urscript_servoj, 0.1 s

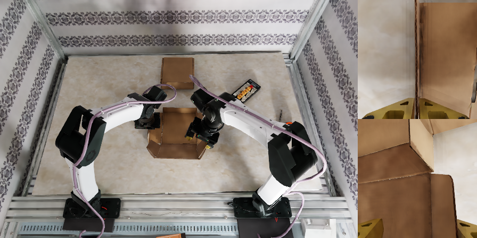R joints 36 94 68 -58 -17 58, 219 -76 108, -8 31 -95, -36 -90 -26, 49. L joints -31 108 71 -42 -9 -32, 328 117 41, 25 5 -97, -2 -100 -6, 1. Camera -179 -23 966, 50 1 -87, 0 -100 -2
servoj([0.6277, 1.6343, 1.1952, -1.0038, -0.3048, 1.0048]) # right
rq_move(120) # right
servoj([-0.5448, 1.8905, 1.2379, -0.7346, -0.1638, -0.5498]) # left
rq_move(253) # left

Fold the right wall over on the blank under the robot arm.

servoj([0.6760, 1.7150, 1.3185, -1.1570, -0.2112, 0.8847]) # right
rq_move(117) # right
rq_move(255) # left
